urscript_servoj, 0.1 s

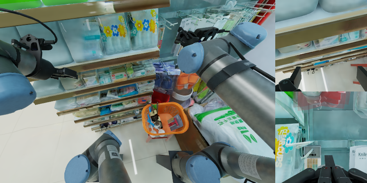R joints -69 -80 -100 -172 -84 179, 611 -218 1387, 96 26 14, 26 -97 -1, 1. L joints -44 -54 -110 -84 71 40, 373 349 1286, 48 2 -87, 3 -100 -1, 88. Camera 69 0 1617, 55 2 -83, 1 -100 -2
servoj([-1.2008, -1.3876, -1.7485, -3.0060, -1.4670, 3.1167]) # right
rq_move(252) # right
servoj([-0.7686, -0.9342, -1.9286, -1.4657, 1.2351, 0.6967]) # left
rq_move(0) # left

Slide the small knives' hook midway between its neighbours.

servoj([-1.3573, -1.3715, -1.7560, -3.0145, -1.6214, 3.1392]) # right
rq_move(254) # right
